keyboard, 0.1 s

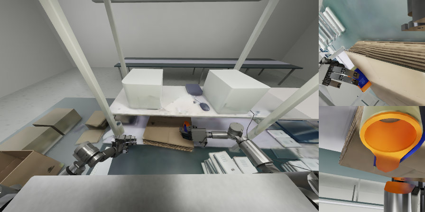R 288 687 446, 16 62 76, 91 20 -36, 119, tips -60 -31 151, -99 -164 147, -77 -188 143, -6 -90 64. L -200 663 340, 97 -6 25, 1 98 21, 128, tips -62 47 147, -94 191 126, -73 218 120, -11 105 32. Base. Camera 860, 0 65 76, 100 0 0

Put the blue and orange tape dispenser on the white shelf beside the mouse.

R> f2 w3 x1 L> x1
